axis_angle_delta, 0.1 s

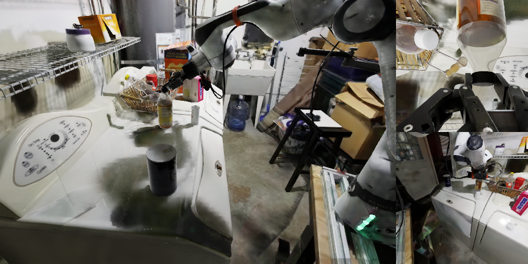R 813 -60 188, 68 41 -60, -52 86 0, 30. Camera 345 625 468, 34 -79 -52, -90 -43 5

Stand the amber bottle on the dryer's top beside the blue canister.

position: -0.6 0.5 2.9; rotation: -0.35 -0.08 0.93 0.5; gripper: 0.0
